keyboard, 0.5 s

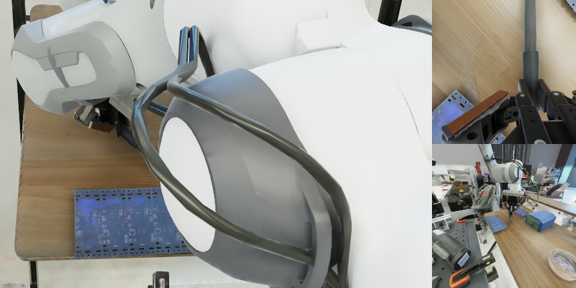R -11 829 457, 15 98 -13, -60 -2 -80, 17. Camera 859, 15 87 46, 99 -17 0

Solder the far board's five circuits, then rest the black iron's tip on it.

> f1 x17
